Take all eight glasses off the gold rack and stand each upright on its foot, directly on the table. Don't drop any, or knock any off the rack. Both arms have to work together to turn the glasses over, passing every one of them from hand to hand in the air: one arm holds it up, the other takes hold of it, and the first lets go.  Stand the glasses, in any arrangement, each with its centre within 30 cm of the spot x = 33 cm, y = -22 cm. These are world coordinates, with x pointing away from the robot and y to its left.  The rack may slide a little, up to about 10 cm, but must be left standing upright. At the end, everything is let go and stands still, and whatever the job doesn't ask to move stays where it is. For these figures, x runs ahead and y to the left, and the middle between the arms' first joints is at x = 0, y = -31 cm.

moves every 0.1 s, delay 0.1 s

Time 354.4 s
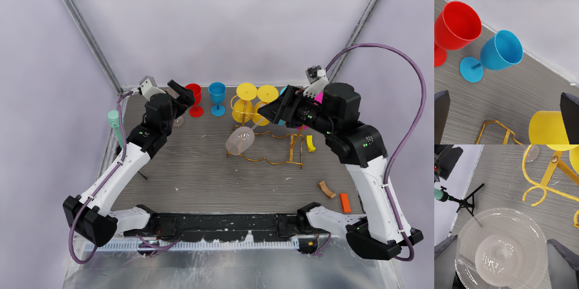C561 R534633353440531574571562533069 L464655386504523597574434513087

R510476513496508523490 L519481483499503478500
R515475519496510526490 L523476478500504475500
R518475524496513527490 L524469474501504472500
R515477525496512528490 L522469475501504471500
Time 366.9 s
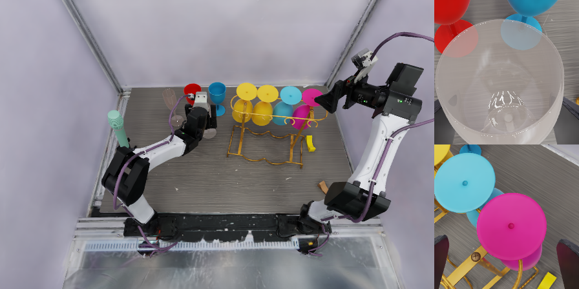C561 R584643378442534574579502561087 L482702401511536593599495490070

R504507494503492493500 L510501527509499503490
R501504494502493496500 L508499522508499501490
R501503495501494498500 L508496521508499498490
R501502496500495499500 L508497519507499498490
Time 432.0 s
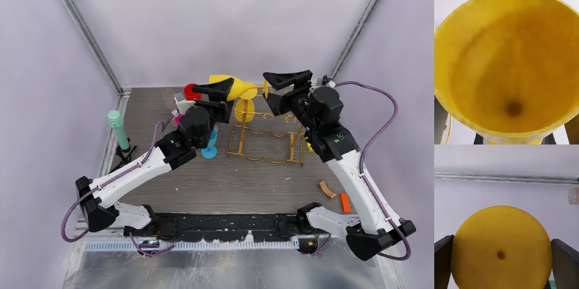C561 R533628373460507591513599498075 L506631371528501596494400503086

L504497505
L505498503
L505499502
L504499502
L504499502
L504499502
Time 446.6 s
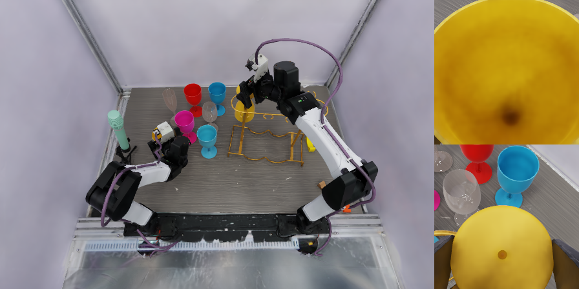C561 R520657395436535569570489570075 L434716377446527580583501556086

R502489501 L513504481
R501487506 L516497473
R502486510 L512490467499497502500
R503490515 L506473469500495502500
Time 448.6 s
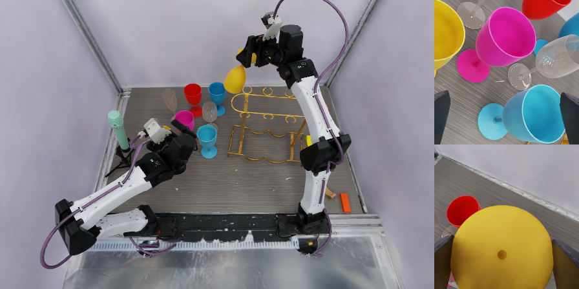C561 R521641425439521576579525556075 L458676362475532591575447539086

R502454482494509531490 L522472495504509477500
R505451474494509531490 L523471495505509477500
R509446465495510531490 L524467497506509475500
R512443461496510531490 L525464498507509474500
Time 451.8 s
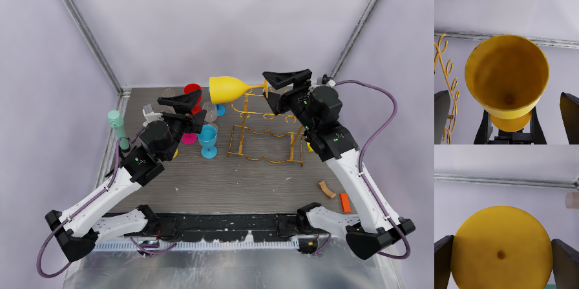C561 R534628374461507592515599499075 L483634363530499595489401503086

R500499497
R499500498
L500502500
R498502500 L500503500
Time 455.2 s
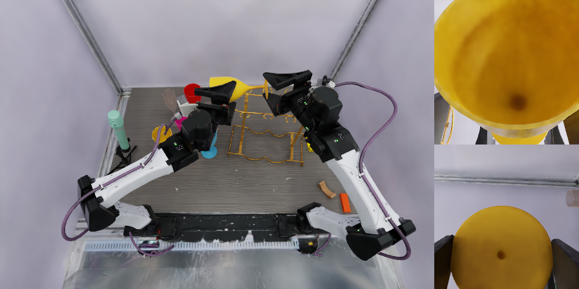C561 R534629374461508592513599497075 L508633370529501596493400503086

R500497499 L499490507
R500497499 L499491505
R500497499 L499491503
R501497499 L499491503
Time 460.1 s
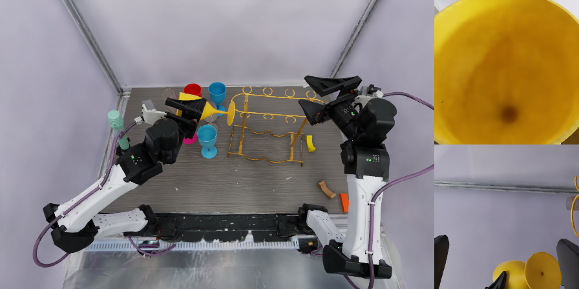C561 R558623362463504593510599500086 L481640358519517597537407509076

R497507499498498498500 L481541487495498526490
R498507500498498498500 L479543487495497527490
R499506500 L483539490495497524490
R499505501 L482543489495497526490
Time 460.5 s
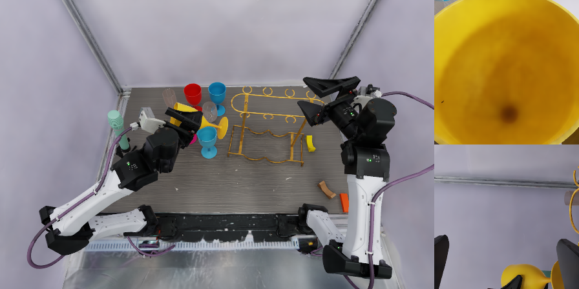C561 R558623362462505592511599499086 L476647354516522596551415511076

R499504501 L481545490496496527490
R500503501 L484541492497496524490
R500502502 L482544492497496526490
R501502502 L479544494498496527490
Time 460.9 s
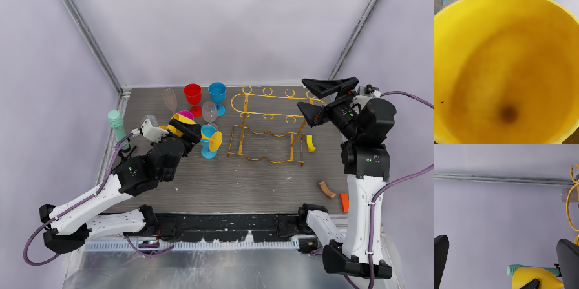C561 R557624361461506592512599499086 L473658350509528595567428515076

R501502502 L482538495498496523490
R501501501 L481542496498496525490
L481542498498496526490
L483538499499496524490
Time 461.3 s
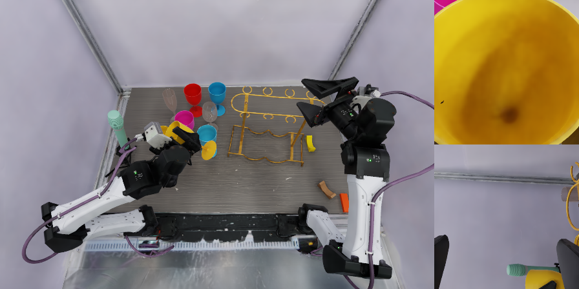C561 R557624361460506592512599499086 L469667349503531595578439517076

L483542501499496526490
L483542503500496527490
L485537504500496524490
L487538507500496525490
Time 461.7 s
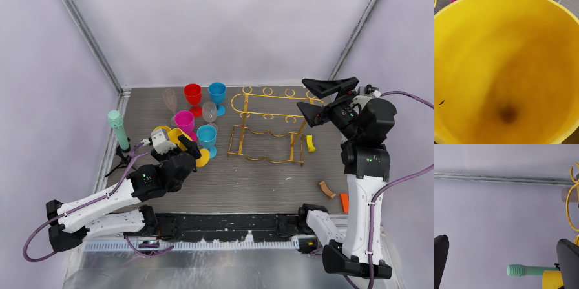C561 R557624361460506592512599499086 L465678348495533594588457519076

L489537511501496525490
L490532511502496521490
L490536514502496523490
L490534518503495523490
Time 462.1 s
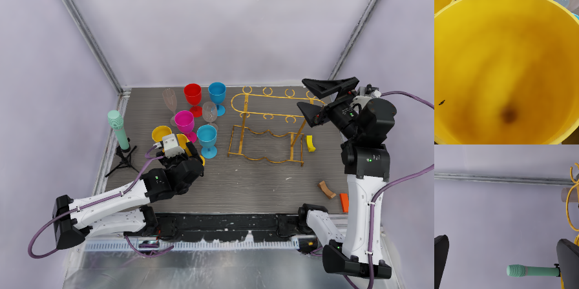C561 R557624361461506592512599499086 L464690350489532594595475519076

L490529517503495520490
L491532519502495518490
L492529519503496514490
L491525518503496512490
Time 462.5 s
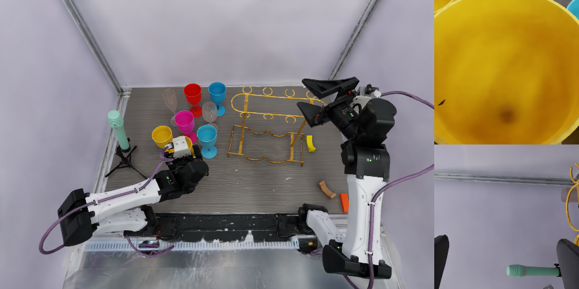C561 R557624361461506592512599499086 L463701355482529594597492521076

L492525515503497510490
L494520512503497506490
L494518511503497504490
L493518509502498504490
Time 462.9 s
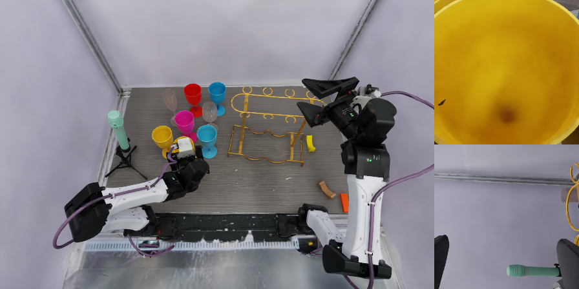C561 R557624361461506592512599499086 L462708358479527594597498522076

L493516507501498503490
L494515505501498503490
L495514504
L495516503499499503490
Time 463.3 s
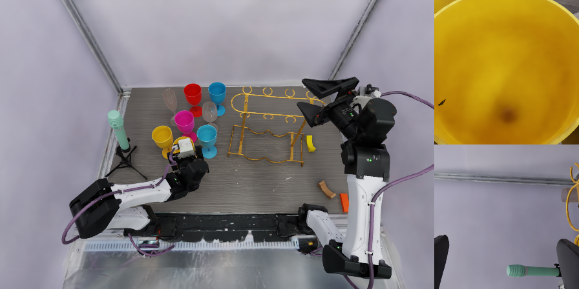C561 R557624361461506592512599499086 L462710360478525594597498523076

L493515502499499503490
L493514501499499503490
L494515500499500503490
L494513499498500503490
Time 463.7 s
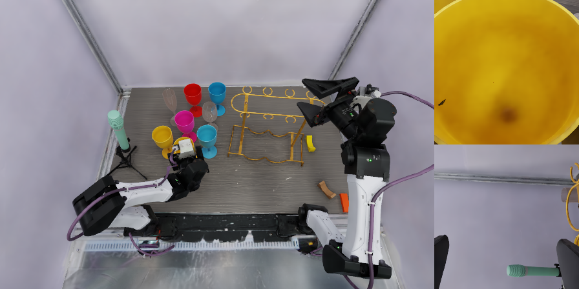C561 R557624361461506592512599499086 L462712361478524594597497524076

L494512499498500504490
L494509499498499504490
L494509500498499504490
L493510499498499504490
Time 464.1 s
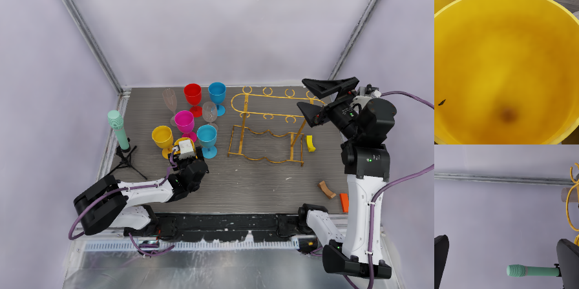C561 R557624361461506592512599499086 L462713361478524595597497523076

L493510499498499504490
L494508499498499504490
L496505499499500503490
L498502500
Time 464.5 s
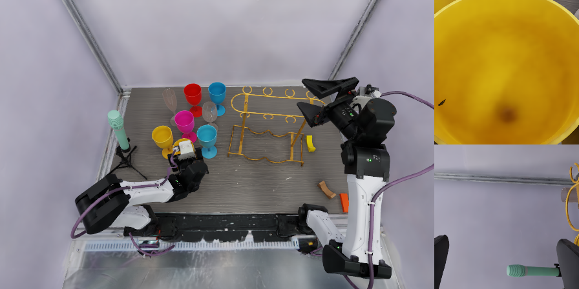C561 R557624361461506592512599499086 L461715361477525594597500524076

hold
hold
hold
hold
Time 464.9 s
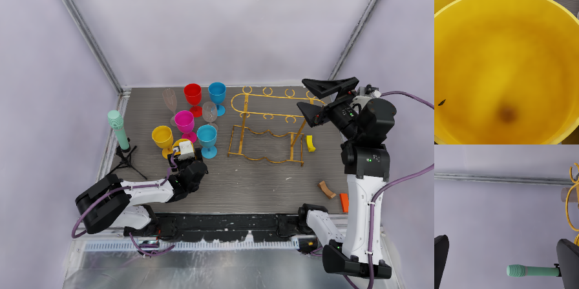C561 R557624361461506592512599499086 L460715361477524594597501524076

L501501500
L500502500
L500503500
L500504500
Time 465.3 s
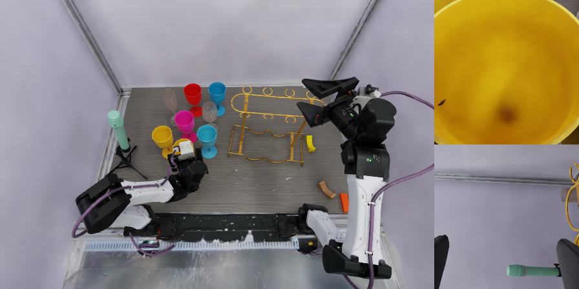C561 R557624361461506592512599499086 L460716361477524594597501524076

L500503500
hold
L500501500500500499514
L500500500500500499512
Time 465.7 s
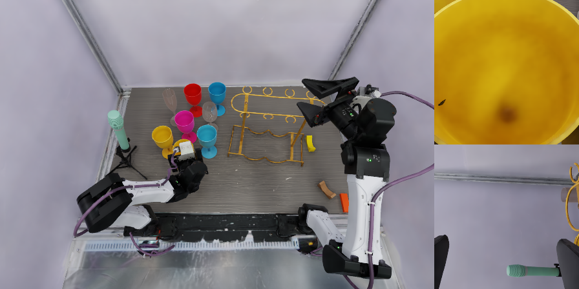C561 R557624361461506592512599499086 L460716361477524594597501524076

L500501500499500500511
hold
hold
hold
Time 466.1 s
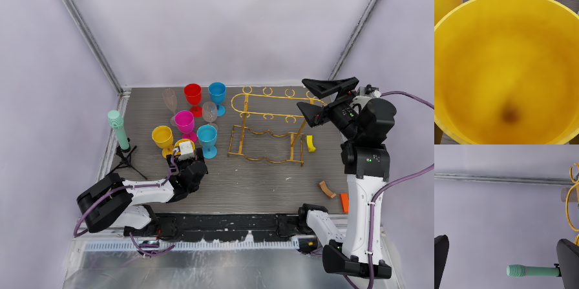C561 R557624361461506592512599499086 L460716361477524594597501524086

hold
hold
hold
L502499496
L503499493
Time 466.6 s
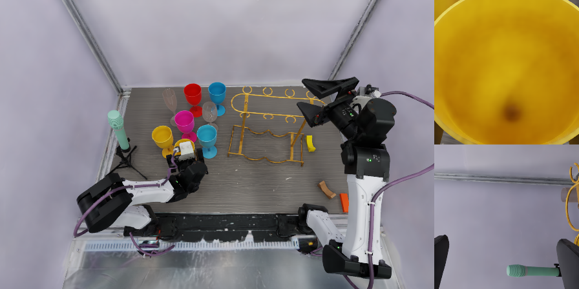C561 R557624361461506592512599499086 L460717360477525594597502524086

L506498483
L508496475
L509484468503499498500
L507473467504497498500
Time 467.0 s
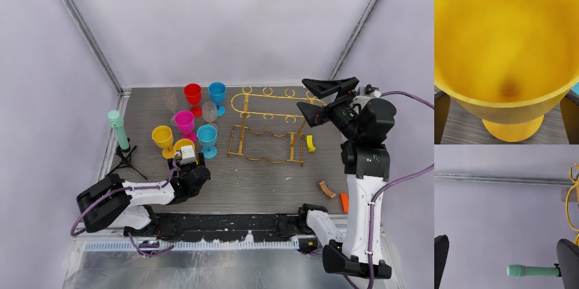C561 R557624361461506592512599499086 L462719355479528594598503521086

L501457473504495499500
L495449477504494501500
L487454484503494504500
L483462488503495505500
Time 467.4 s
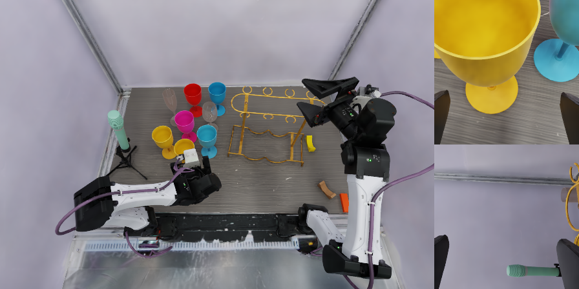C561 R557624361461506592512599499086 L468708348481528594598497521086

L482477492503496506500
L486484495504498506500
L491487497504499504500
L495487499505500502500
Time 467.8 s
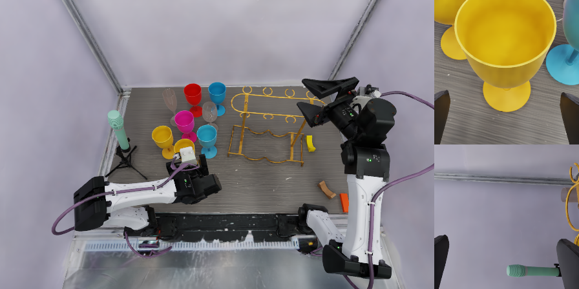C561 R557624361461506592512599499086 L464703346476529593597501525086

L498487500505500501500
L499487501506500501500
L500489501505500501500
L500492501504500501500
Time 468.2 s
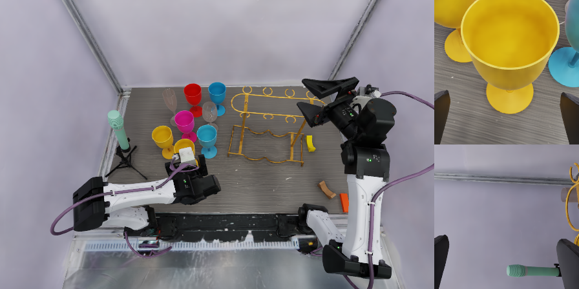C561 R557624361461506592512599499086 L464702345476527593597501525086

L500494501
L500497500
hold
hold
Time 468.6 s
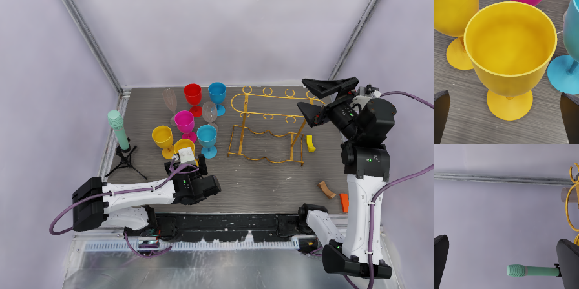C561 R557624361461506592512599499086 L464700346476524594597500525086

hold
L501502500
L501502500
L501502500
hold
hold
L500502500
L500502500
L500502500
L500502500
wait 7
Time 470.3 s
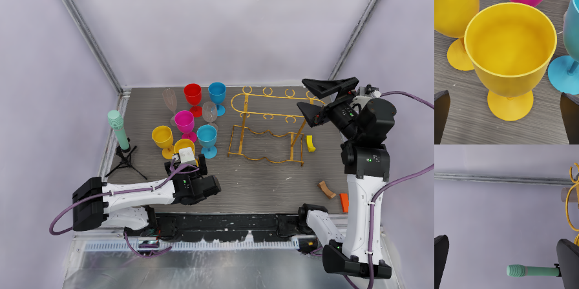C561 R557624361461506592512599499086 L464700346476524594597501525087

hold
hold
hold
hold
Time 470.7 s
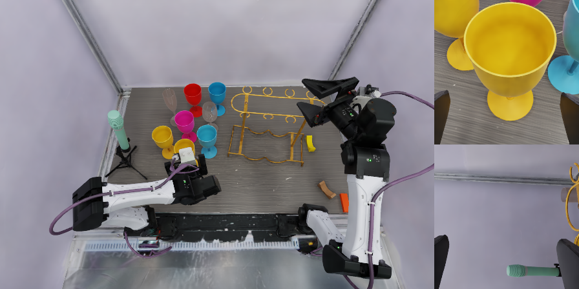C561 R557624361461506592512599499086 L464700346476524594597501525087

hold
hold
hold
hold
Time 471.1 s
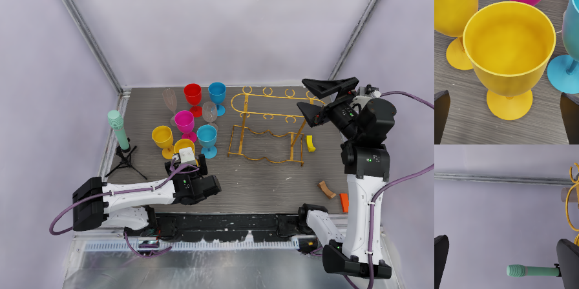C561 R557624361461506592512599499086 L464700346476524594597501525087

done
